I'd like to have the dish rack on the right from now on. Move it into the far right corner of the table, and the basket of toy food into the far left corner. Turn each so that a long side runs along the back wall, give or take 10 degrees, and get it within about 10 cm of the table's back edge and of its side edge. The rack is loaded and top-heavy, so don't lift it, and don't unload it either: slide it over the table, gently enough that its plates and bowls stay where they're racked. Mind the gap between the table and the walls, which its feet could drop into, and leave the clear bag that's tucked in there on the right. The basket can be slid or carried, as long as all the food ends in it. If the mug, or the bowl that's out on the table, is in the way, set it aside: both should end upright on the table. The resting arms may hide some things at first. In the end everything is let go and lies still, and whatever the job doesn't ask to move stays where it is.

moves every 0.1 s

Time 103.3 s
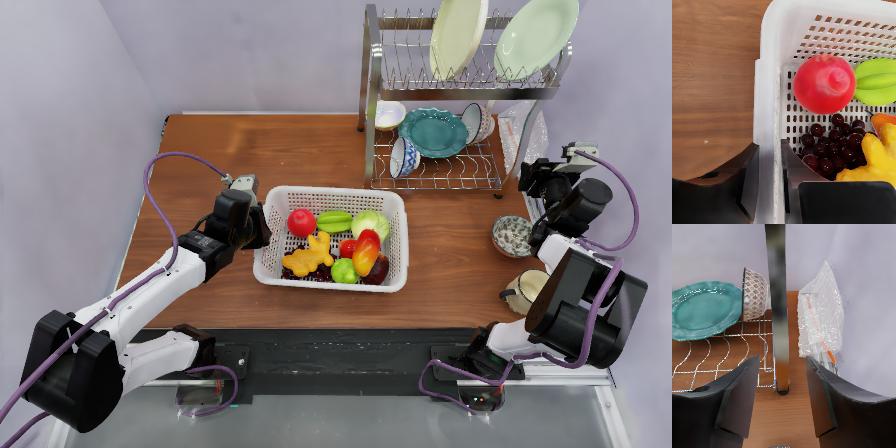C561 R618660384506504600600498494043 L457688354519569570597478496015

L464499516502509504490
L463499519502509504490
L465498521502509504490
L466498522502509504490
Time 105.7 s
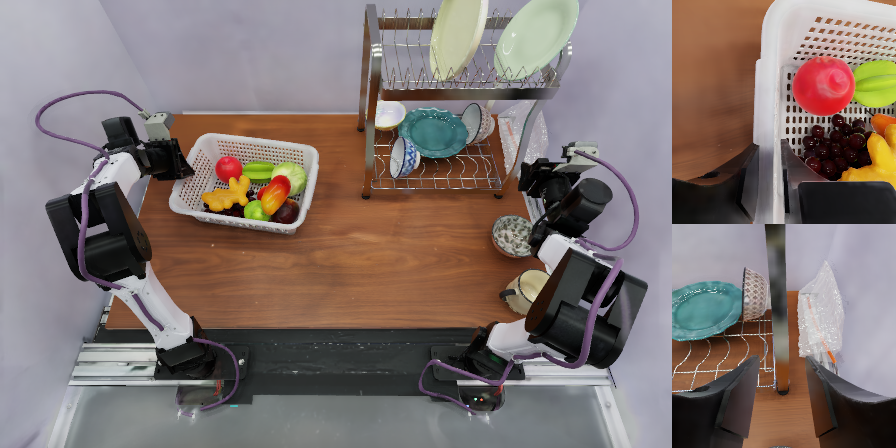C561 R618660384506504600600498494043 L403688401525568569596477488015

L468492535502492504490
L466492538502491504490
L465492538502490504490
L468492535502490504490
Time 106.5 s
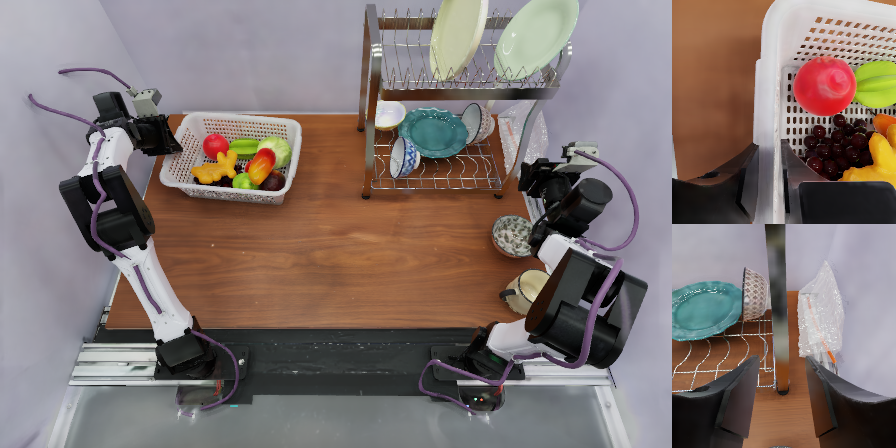C561 R618660384506504600600498494043 L391688420520568571597477494015

L476492519501491503490
L478492516501492503490
L478492519501492503490
L478492518502492504490
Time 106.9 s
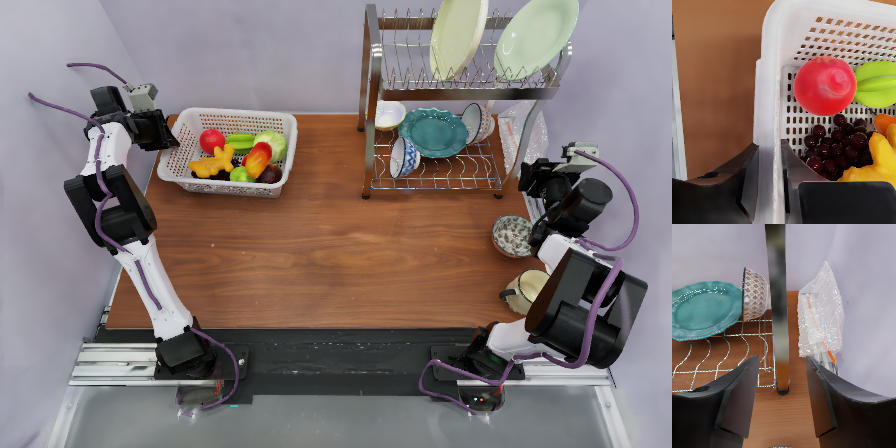C561 R618660384506504600600498494043 L388688424519568571597477496015

L479492515502492503490
L480492514501492503490
L480492514501492503490
L480492514502492503490
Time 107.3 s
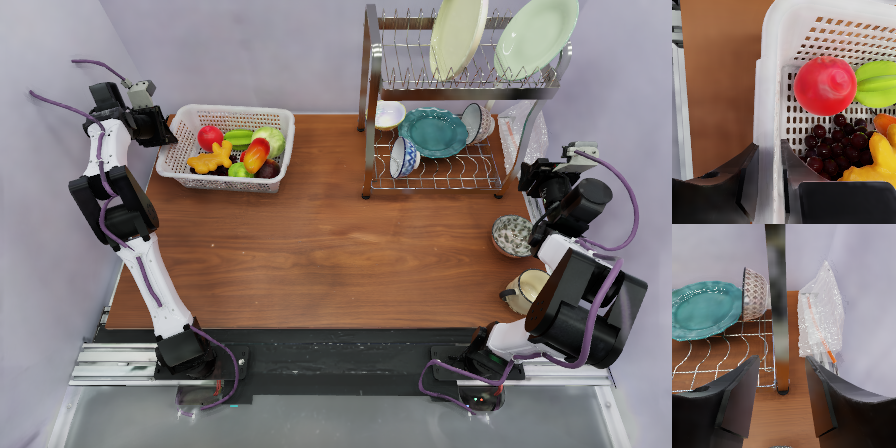C561 R618660384506504600600498494043 L386688427518568571597477497015

L480492512502492503490
L482493510502492503490
L483492509502492503490
L485492507502493503490
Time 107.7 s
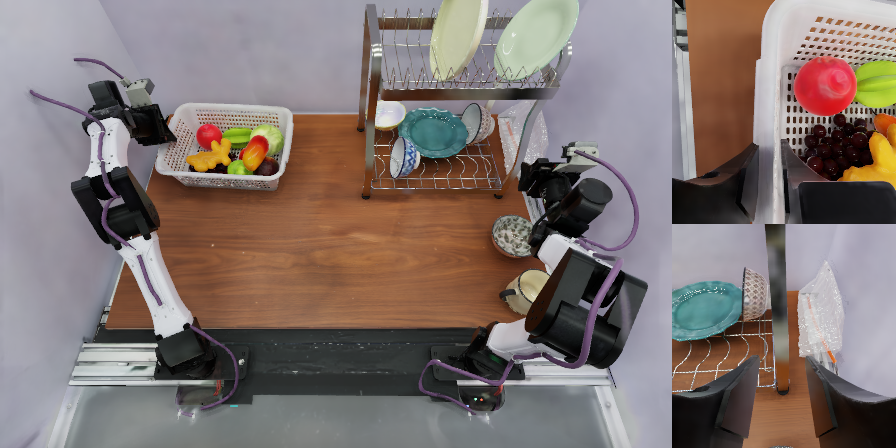C561 R618660384506504600600498494043 L385688429518568571597477498015

L485492507502493504490
L485492507502493504490
L485492506502493504490
L486492506502493503490
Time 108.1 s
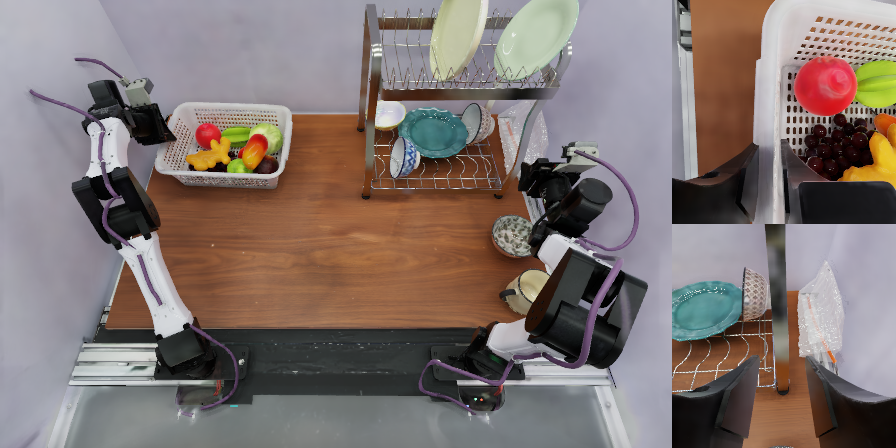C561 R618660384506504600600498494043 L384688429516568571597478500015

L488493505502495503490
L491493504502496503490
L494493503502498503490
L498494503
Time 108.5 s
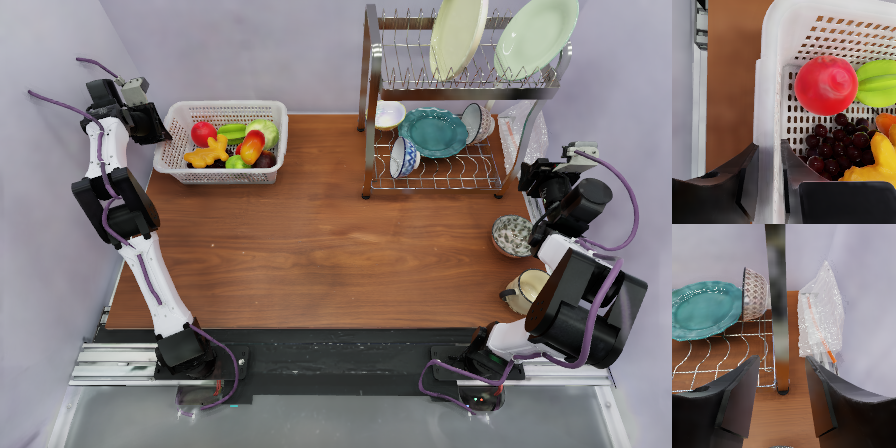C561 R618660384506504600600498494043 L382688430512569572598479505015

L499494503
L499494503
L500494503
L500495502
L500495502
L500495502
L500495502
L500495502
L500495502
L500495502
L501495502
L501496502
L501496501
L501496501
L501496501501501500525
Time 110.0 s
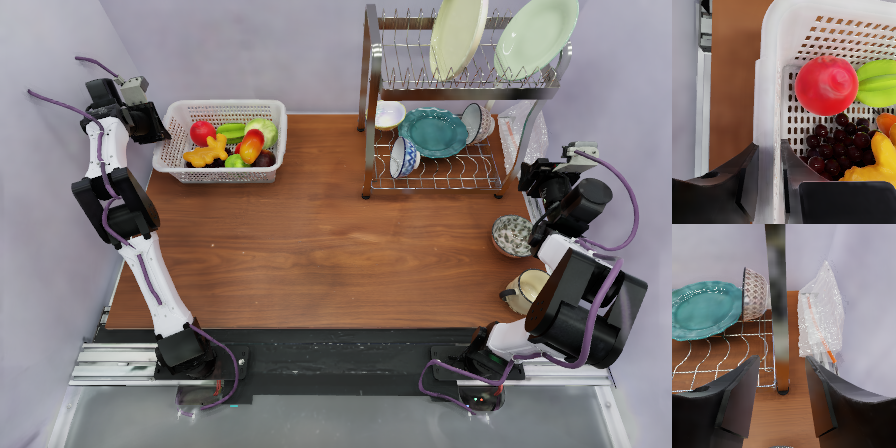C561 R618660384506504600600498494043 L381688430510568572598480505015

L501497500501501500525
L502497500501501499523
L510500497499503495500
L513502494497503493500
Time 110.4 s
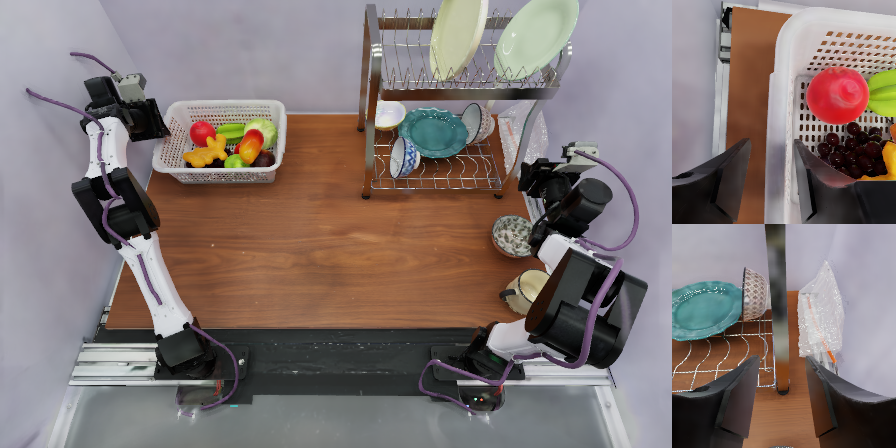C561 R618660384506504600600498494043 L378686432504566575599487506039

L513503493497503493500
L513503493497503493500
L511496488497502493500
L507487484497501495500
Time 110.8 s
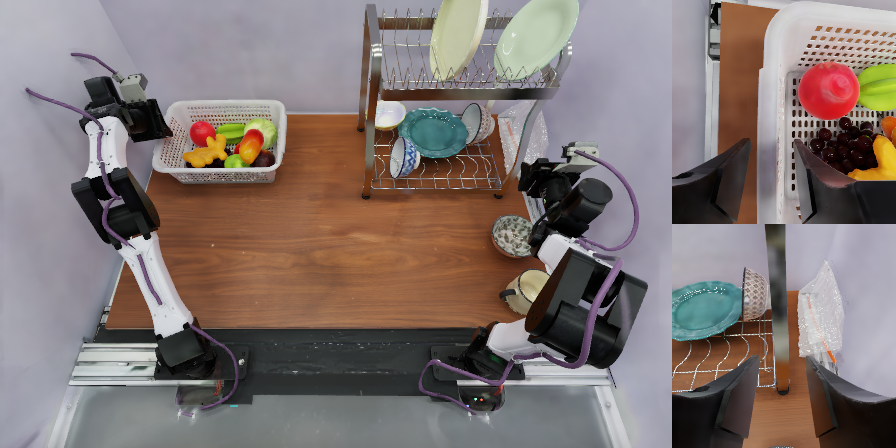C561 R618660384506504600600498494043 L380686431509567574599483503039

L503472474498500497500
L499461466
L503463454498499498500
L507469448497500498500
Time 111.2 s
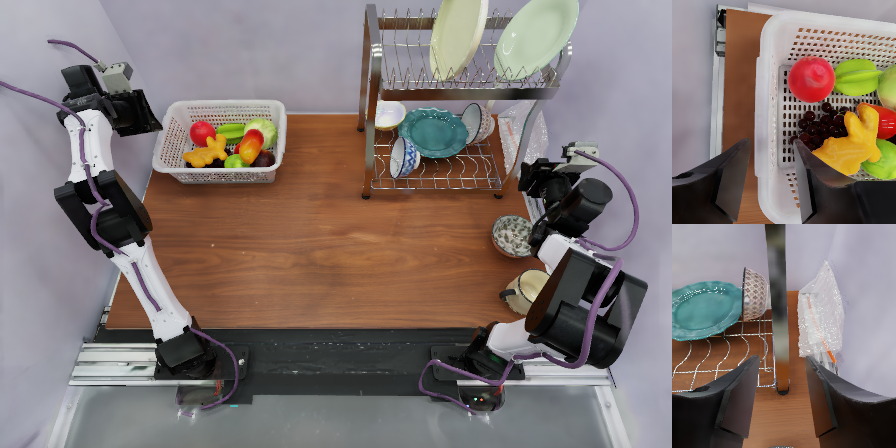C561 R618660384506504600600498494043 L380670421509565575598482504039

L514485447496500498500
L516495452496501498500
L516504459496501499500
L509509474
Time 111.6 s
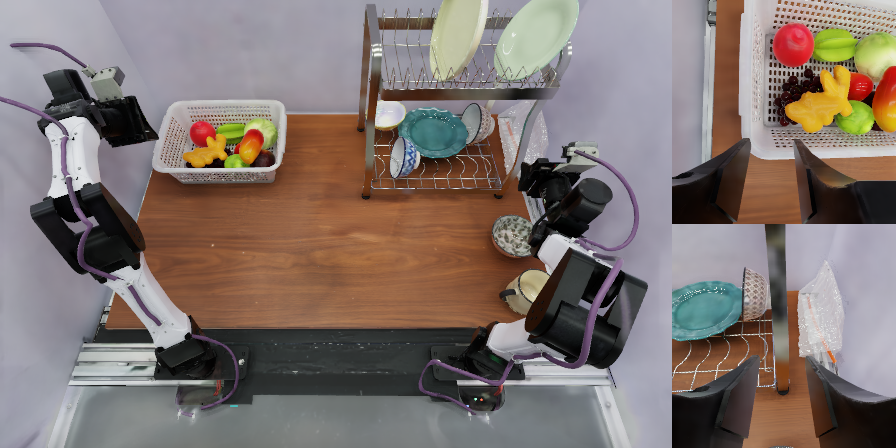C561 R618660384506504600600498494043 L386663405510567574598481505039

L505509481
L503508484
L503510483
L503508484
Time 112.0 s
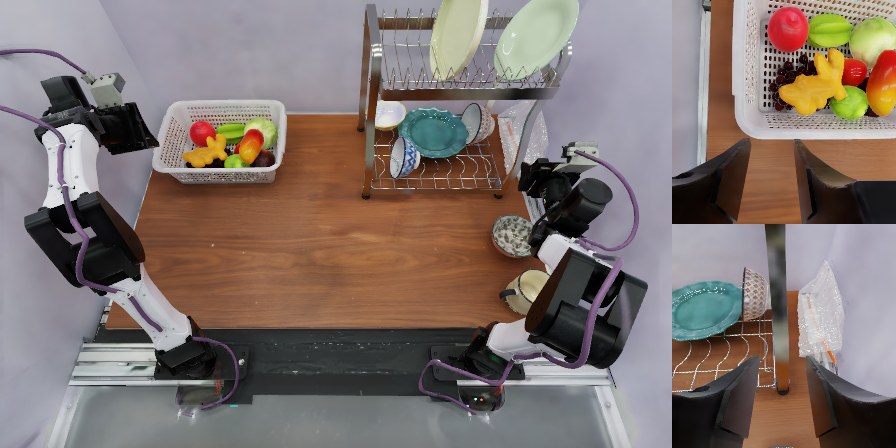C561 R618660384506504600600498494043 L388661399510568573598481505039

L501506489
L501509491
L501511493
L501514493
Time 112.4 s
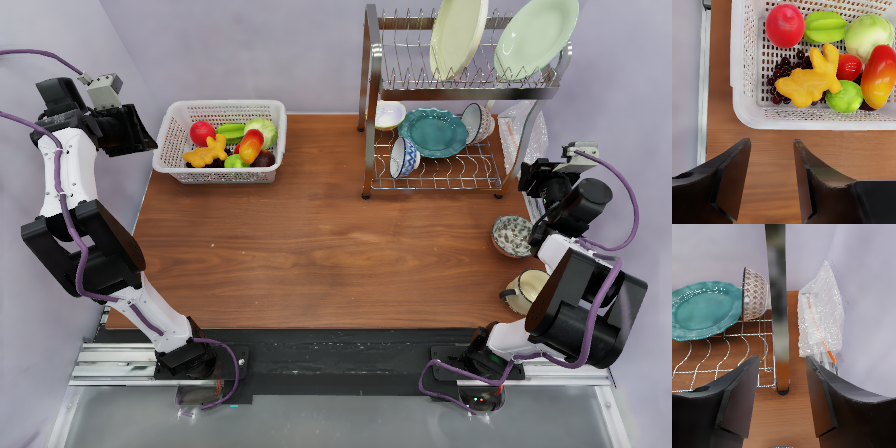C561 R618660384506504600600498494043 L389659396509567574598481505039

L501513493
L500512492
L499512495
L498513497
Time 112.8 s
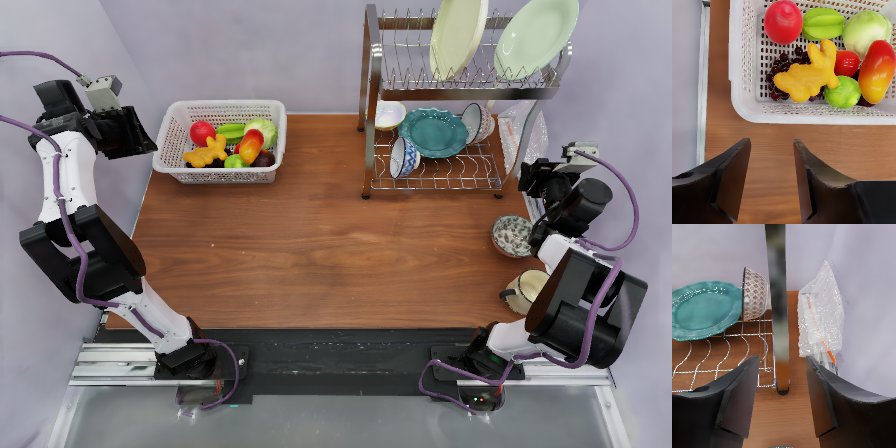C561 R618660384506504600600498494043 L390658394509567574598481505039

L498515499
L498517500
L498517500
L498517500
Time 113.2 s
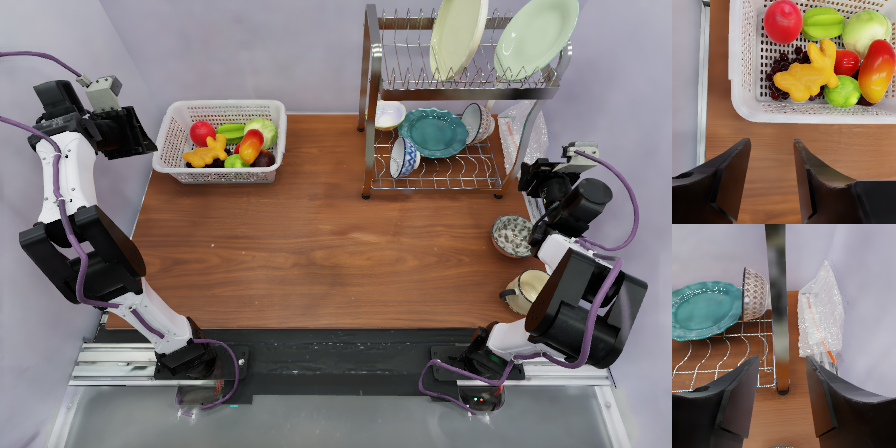C561 R618660384506504600600498494043 L390658393509567574598481504039

L498516501
L498511502
L498507503
L499506503
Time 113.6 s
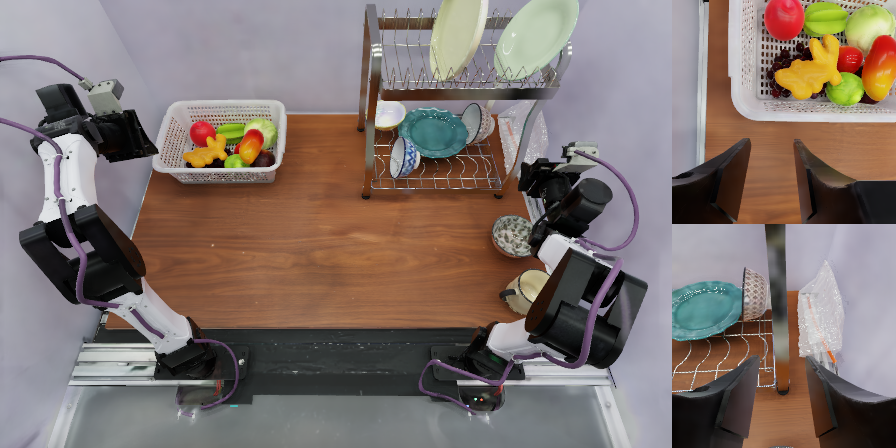C561 R618660384506504600600498494043 L390660393509567574598482504039

L499507502
L500507501
L500507501
L500504500
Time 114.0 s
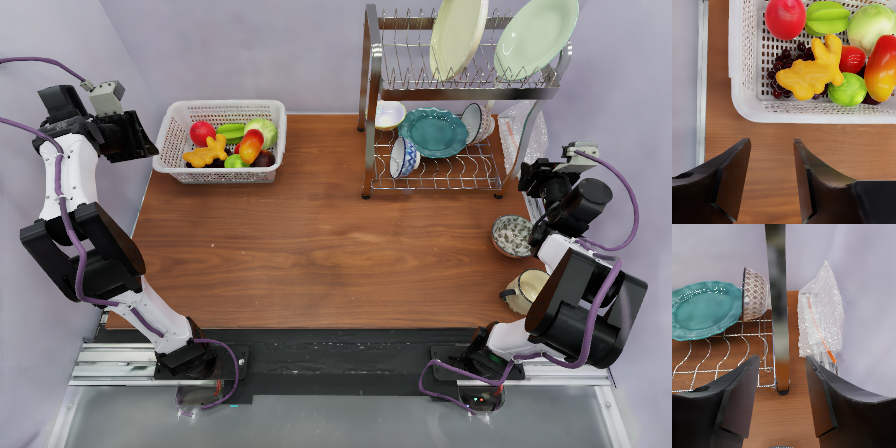C561 R618660384506504600600498494043 L389662394510568573598481504039

hold
hold
hold
hold
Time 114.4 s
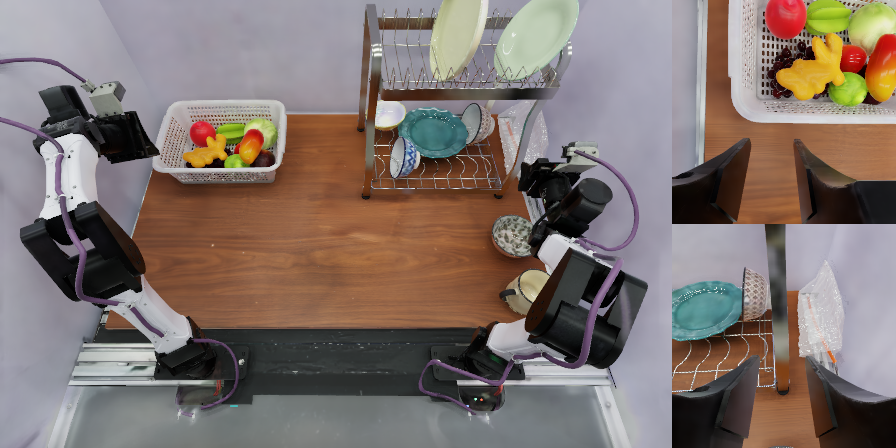C561 R618660384506504600600498494043 L389662394510568573598481504039

hold
hold
hold
hold
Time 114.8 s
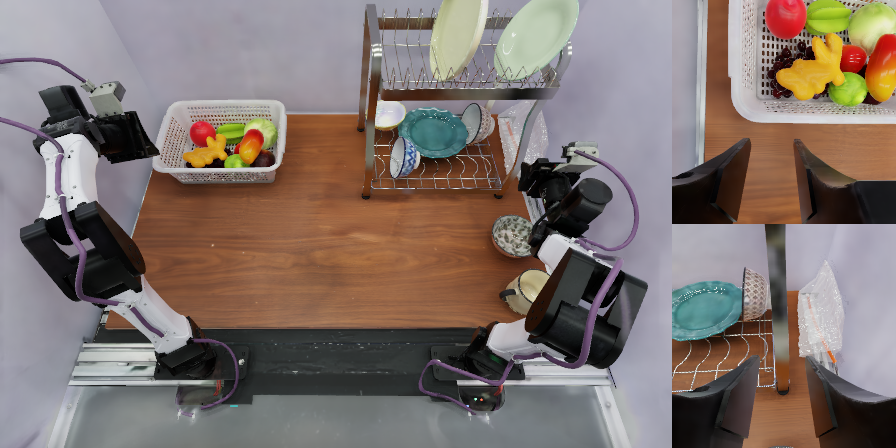C561 R618660384506504600600498494043 L389662394510568573598481504039

hold
hold
hold
hold
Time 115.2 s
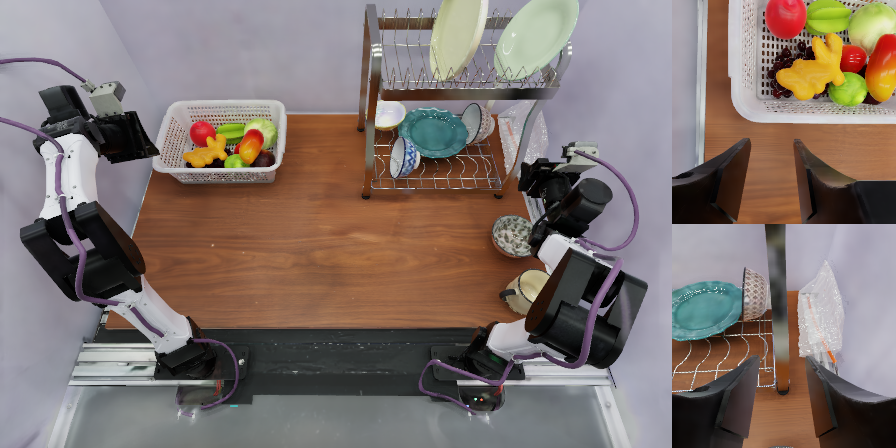C561 R618660384506504600600498494043 L389662394510568573598481504039

done
